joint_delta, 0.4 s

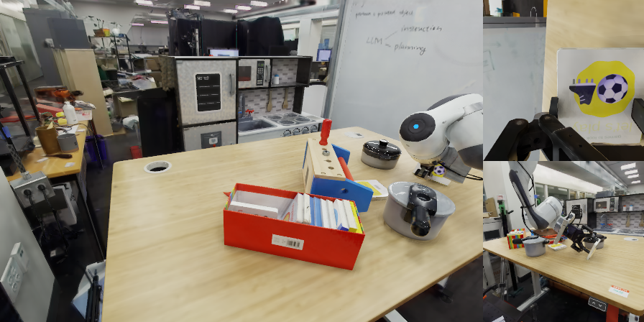R joints -18 17 9 -130 -85 122 50, 510 -268 53, 7 -85 -52, -4 52 -85, 75. Camera 249 639 392, 77 -46 -45, -51 -86 2

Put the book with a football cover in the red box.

R502500504499507497497494
